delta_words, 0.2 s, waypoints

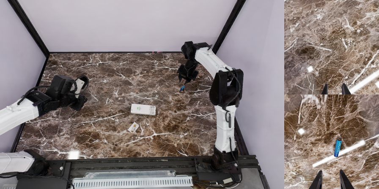R 254 764 562, -7 100 -2, 86 5 -50, 24. L -268 702 401, 27 81 51, 88 0 -47, 20. Camera 838, 2 85 53, 100 -2 0

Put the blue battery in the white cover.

R right 13 down 3 away 7 tipaway 1 cw 4 tipright 3 open 1 L right 0 tipaway 0 close 1
